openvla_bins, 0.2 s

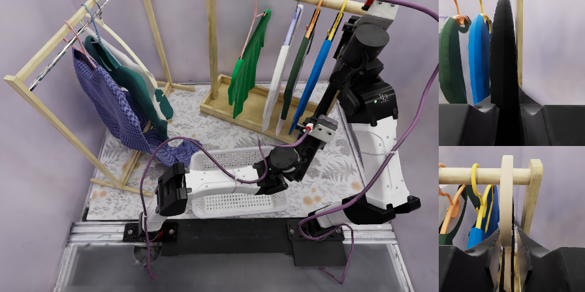R 343 -270 601, 45 -80 40, 89 37 -26, 20. L 274 -86 649, 48 -87 8, 86 45 -25, 11. Camera 943, -2 -52 -86

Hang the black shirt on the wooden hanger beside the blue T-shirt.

128 128 128 128 128 128 0 128 128 127 128 129 128 0
